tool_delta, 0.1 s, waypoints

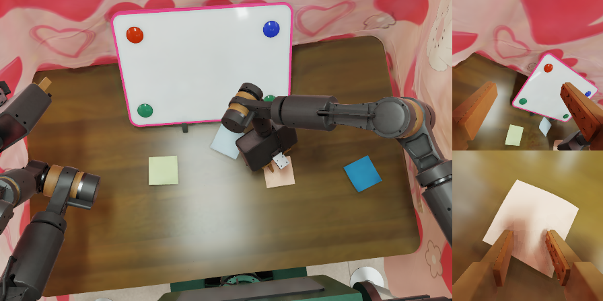R 130 1105 159, 28 87 -41, -82 -1 -58, 26. L -351 760 244, 11 65 75, 82 -49 30, 53. Camera 1132, 0 98 17, 100 0 0

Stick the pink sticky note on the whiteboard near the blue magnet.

R498499504501498501499 L500500500500500500499
